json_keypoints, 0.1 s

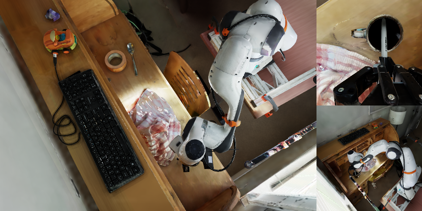R 591 311 114, 1 0 -100, 45 89 0, 13. Camera 759 337 1335, -15 -25 -96, -88 47 1
{"arm": {"points": [589.7, 310.5, 234.3, 583.3, 295.9, 114.2, 598.1, 325.2, 114.3]}}

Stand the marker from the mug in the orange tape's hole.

{"arm": {"points": [592.7, 308.5, 240.0, 588.9, 299.4, 119.9, 598.0, 317.5, 120.0]}}
